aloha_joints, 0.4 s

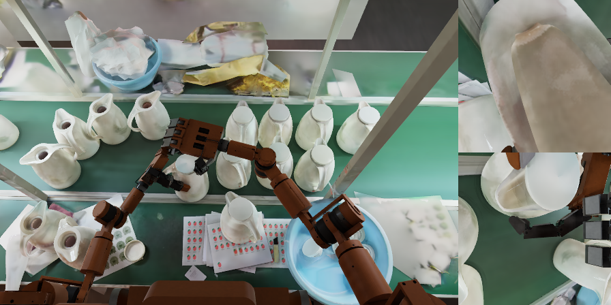R joints 156 -101 -139 -29 131 42 -105, 550 112 220, 1 -9 -100, -93 -37 3, 90, tips -130 -40 142, -193 -141 128, -172 -172 123, -146 -198 111. L joints -92 -77 -83 78 46 29 65, 516 136 126, -50 -76 -42, 76 -14 -63, 89, tips -127 33 146, -188 154 115, -162 182 115, -131 202 102. Camera 27 -47 1271, 47 2 -88, 1 -100 -2
[-1.607, -1.338, -1.445, 1.365, 0.799, 0.501, 1.128, 0.73, -0.127, 0.033, 0.146, -0.188, 0.154, 0.115, -0.162, 0.182, 0.115, -0.131, 0.202, 0.102, 2.726, -1.763, -2.421, -0.498, 2.288, 0.737, -1.830, 0.79, -0.130, -0.040, 0.142, -0.193, -0.141, 0.128, -0.172, -0.172, 0.123, -0.146, -0.198, 0.111]

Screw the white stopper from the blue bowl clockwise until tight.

[-1.602, -1.336, -1.452, 1.367, 0.797, 0.499, 1.130, 0.72, -0.127, 0.033, 0.146, -0.189, 0.154, 0.115, -0.162, 0.182, 0.115, -0.131, 0.203, 0.103, 2.731, -1.766, -2.420, -0.491, 2.300, 0.751, -1.837, 0.78, -0.130, -0.040, 0.142, -0.193, -0.141, 0.129, -0.172, -0.172, 0.123, -0.146, -0.198, 0.111]
